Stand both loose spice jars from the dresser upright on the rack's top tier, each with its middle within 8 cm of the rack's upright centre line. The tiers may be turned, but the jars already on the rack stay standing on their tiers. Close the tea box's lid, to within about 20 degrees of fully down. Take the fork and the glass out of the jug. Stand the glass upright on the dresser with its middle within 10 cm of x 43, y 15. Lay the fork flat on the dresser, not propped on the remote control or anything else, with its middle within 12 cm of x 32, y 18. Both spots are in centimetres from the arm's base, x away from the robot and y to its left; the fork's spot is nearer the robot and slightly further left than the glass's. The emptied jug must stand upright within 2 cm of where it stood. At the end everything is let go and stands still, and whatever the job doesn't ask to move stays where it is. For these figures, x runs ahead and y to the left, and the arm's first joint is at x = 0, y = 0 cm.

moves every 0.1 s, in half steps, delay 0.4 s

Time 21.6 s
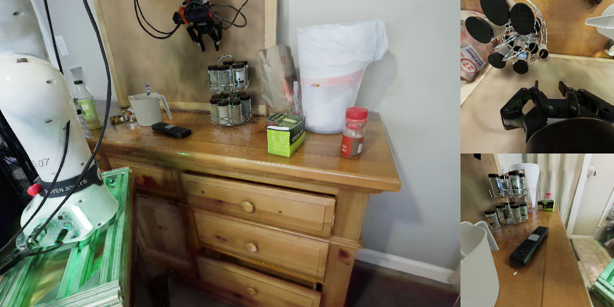C528 R473522514515591540407499537056e408439386

R459562505510548491500
R462562505510544493500
R474566502513546488500
R489560500515542486500
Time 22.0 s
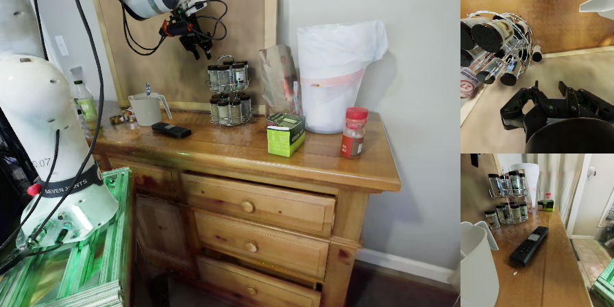C528 R466529515525589538416501554056e406439387

R499566493516544482500
R506558495516540482500
R522562485519548477500
R539566475521556470500
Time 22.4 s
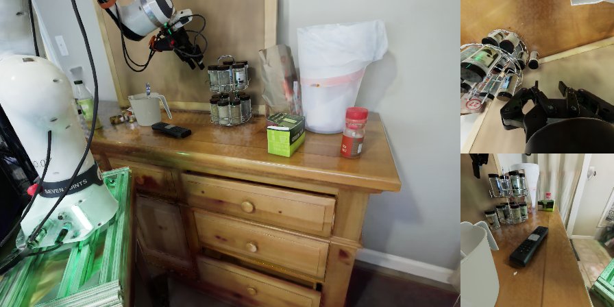C528 R460538515538586535429502571056e406439388

R552568477518550472500
R554568485517538477500
R559564500511524485500
R565562511508514488500
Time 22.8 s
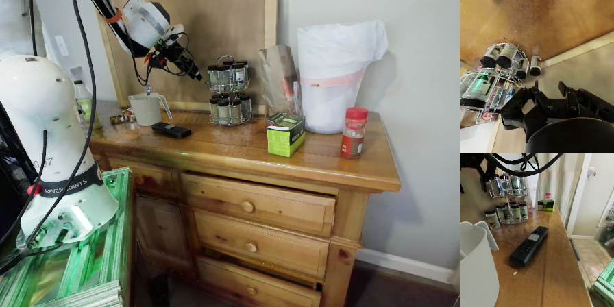C528 R459550511554578532448502585056e409441392

R561550520505510490500
R555540528505506490500
R543522529505506490500
R533508527505504490500
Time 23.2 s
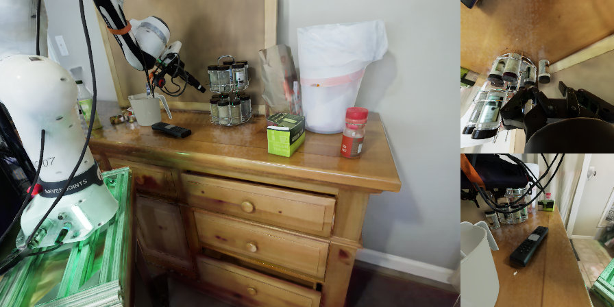C528 R463560507563573527460500591056e412443397

R527496524505504490500
R526492519505504490500
R525490518505504490500
R525492515505504490500
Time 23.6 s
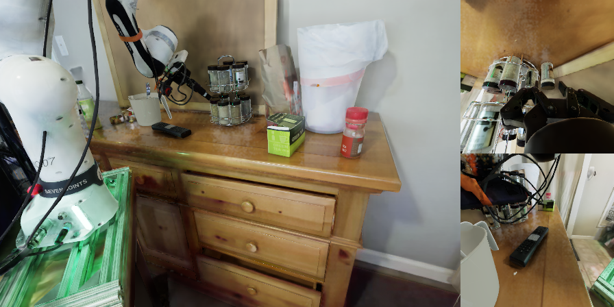C528 R468567508563573526461500592056e416446402

R521496514503504494500
R512500510
R505500506
hold
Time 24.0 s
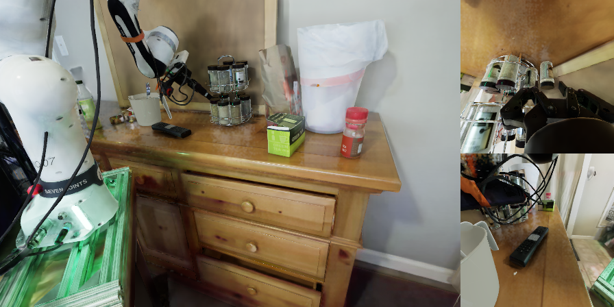C528 R470566509565571527462500592056e417447403

hold
hold
hold
hold
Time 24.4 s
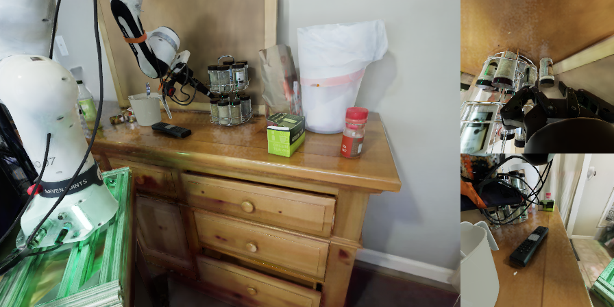C528 R471566511566570527463500593056e417448404

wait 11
R503502500
R508506503
R511510506
R514512509
R515516513
R518520516
R518522519
R519524523
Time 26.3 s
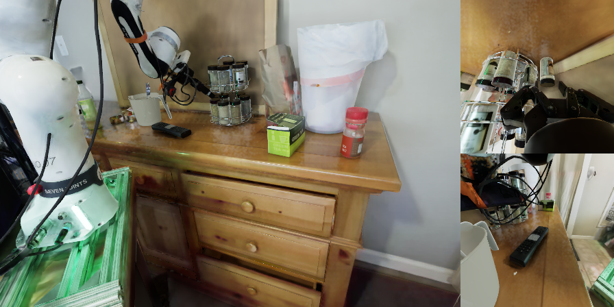C528 R472566511567570526463500593056e417448404

R519526523
R520526525
R520526525
R519524523
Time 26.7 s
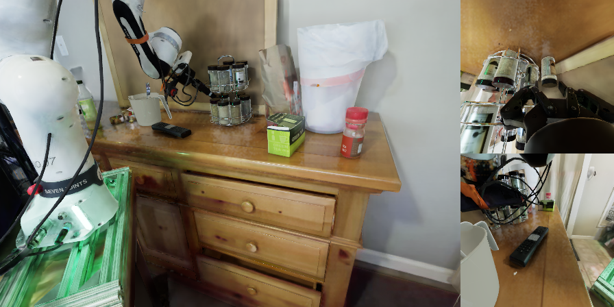C528 R474567510567570526464500593056e418448404

R513520523
R510518520
R506516519
R506514519
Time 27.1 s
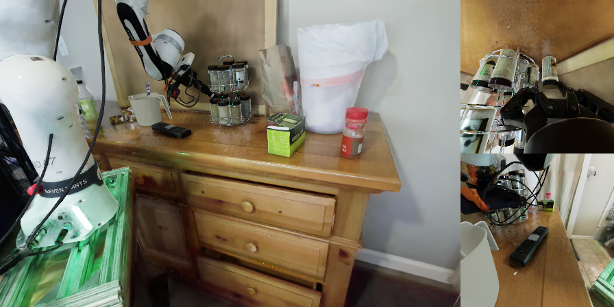C528 R476569511567569525464501593056e419449406

R505514517
R505514517
R505514514
R502510511
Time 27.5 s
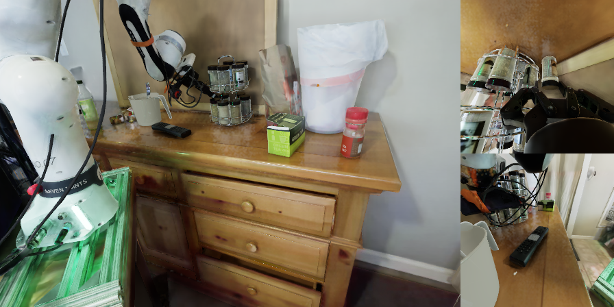C528 R477569511567569525464501593056e420450407

R500506508
R498502504
R497498503
R497496503
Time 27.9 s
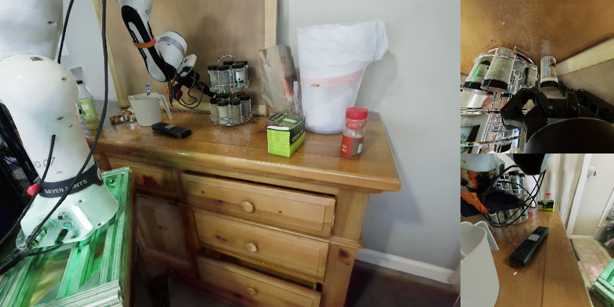C528 R477570513567569526463501593056e421451408

R497496503
R497496503501498499460
R497496503501500499460
R497496503501500499460
R497498500500500500460
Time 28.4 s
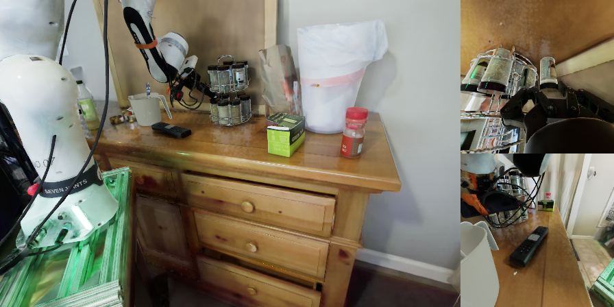C528 R478571513567570526463500593056e422451408

R497498500500500500460
R497498500500500500460
hold
hold
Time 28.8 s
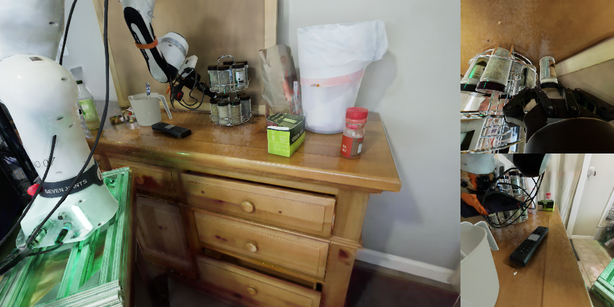C528 R478571514567570527463500593045e422451408

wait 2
R485484492
R468468489
R451450485
R440438473
R439418469496508498490
R442406464494514497490
R448374467493526495490
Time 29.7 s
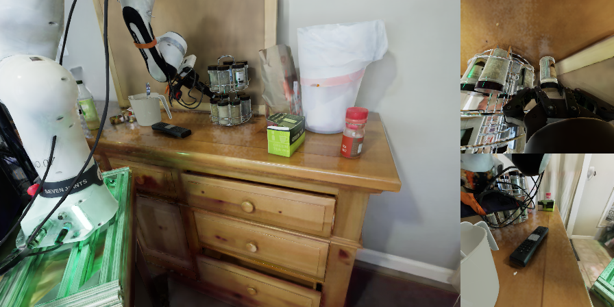C528 R475570515566570528462499592045e421451408

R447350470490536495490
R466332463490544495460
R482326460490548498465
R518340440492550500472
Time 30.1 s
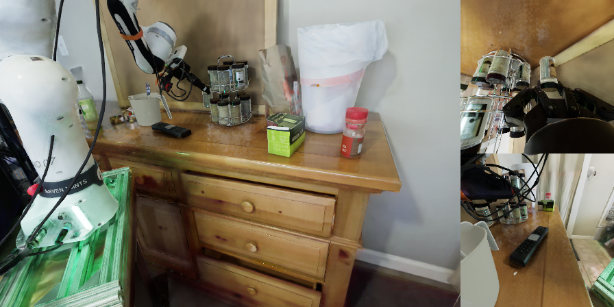C528 R467559515566570527466496594044e415447403

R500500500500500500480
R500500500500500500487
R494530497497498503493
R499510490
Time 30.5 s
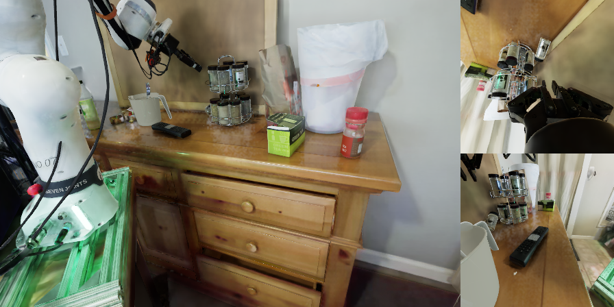C528 R463531512573568510490496599014e407442396

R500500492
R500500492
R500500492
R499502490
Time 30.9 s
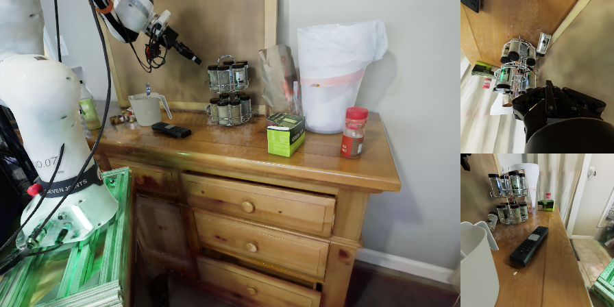C528 R463531513573567511489495599001e406442395

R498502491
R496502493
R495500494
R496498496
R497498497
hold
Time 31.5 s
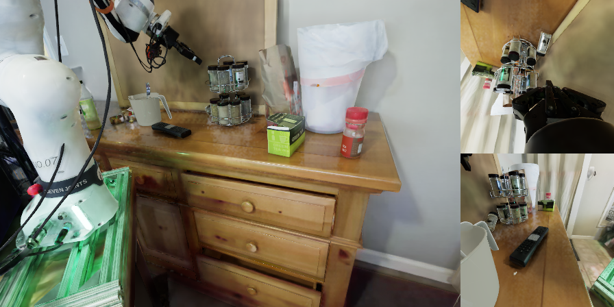C528 R464531513573568511490495599001e406442395

hold
hold
hold
hold
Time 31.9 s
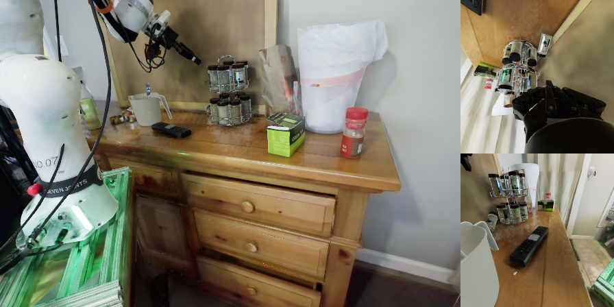C528 R463531512573568510491496599001e406442395

R499524490496504504540
R495548480494512511540
R489596470491520522540
R483636467490526531540
R485648484514510533532
R490642504540494531522
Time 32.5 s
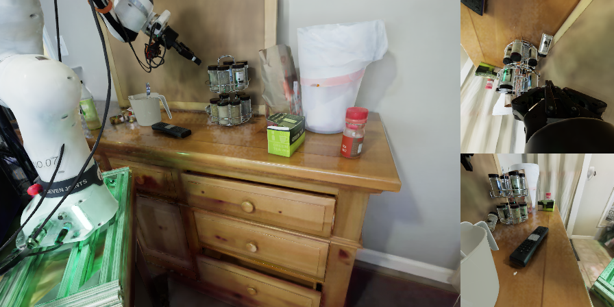C528 R463532510572569507493497600013e406442396

R497626514558484528513
R501610510563480524500
R500594503549484518500
R494586500533488516500
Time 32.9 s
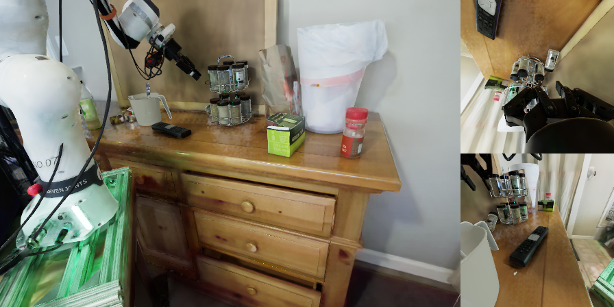C528 R460550508560580505500494600051e410444399

R497582506519494512500
R502580511514496509500
R505572514510496507500
R509564519508496509500
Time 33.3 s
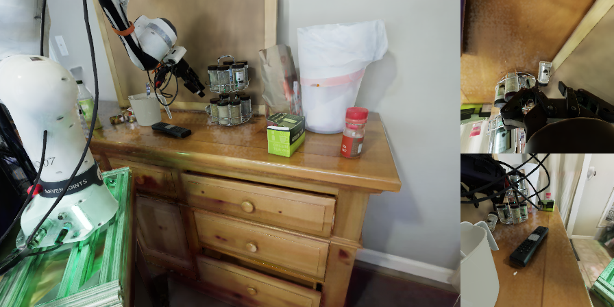C528 R464564509553579529493470595055e414445399

R502546520508498509500
R496532517508498509500
R489520515507496507500
R487516512507496507500
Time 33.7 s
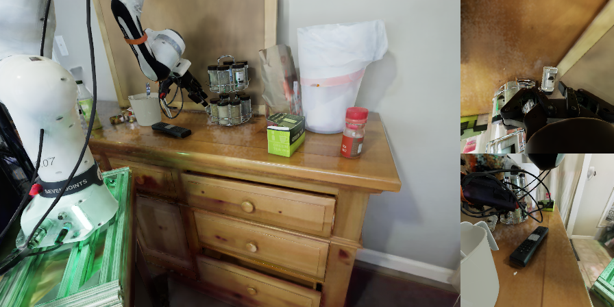C528 R465572508552579532493467594055e418447402

R488514511507496507500
R487514509507496507500
R491514505505498506500
R496510504
